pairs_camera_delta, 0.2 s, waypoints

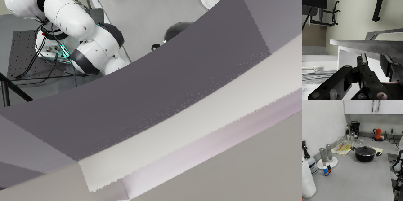R -360 65 1408, -91 27 30, 34 13 93, 27. Camera 1100, 0 -38 -92

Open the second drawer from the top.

position x=-5 y=-19 z=+1 rotation rx=+0.7 ry=+0.0 rz=+2.5 grip=+1
